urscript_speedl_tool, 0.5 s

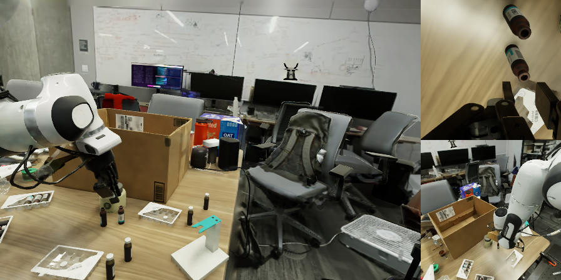R -246 345 540, 23 96 18, -23 -12 96, 22. Camera 449, 2 27 96, 100 -9 0

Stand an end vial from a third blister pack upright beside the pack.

speedl(in_tool([0.107, -0.007, -0.042, -0.10, -0.07, -0.05]), a=5)
rq_move(186)
